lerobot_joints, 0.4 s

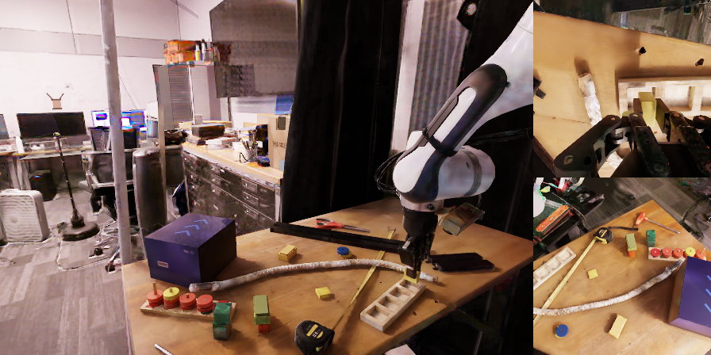R joints -21 -2 -11 -151 -1 149 -27, 369 -225 57, 1 0 -100, 7 100 0, 16. Camera 136 475 469, 71 -66 -25, -69 -73 -2
{"j1.pos": -21.0, "j2.pos": -1.9, "j3.pos": -10.5, "j4.pos": -150.9, "j5.pos": -1.4, "j6.pos": 149.3, "j7.pos": -27.0, "grip.pos": 19}

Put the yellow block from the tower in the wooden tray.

{"j1.pos": -21.2, "j2.pos": -0.8, "j3.pos": -10.4, "j4.pos": -150.5, "j5.pos": -0.9, "j6.pos": 150.0, "j7.pos": -27.3, "grip.pos": 1}
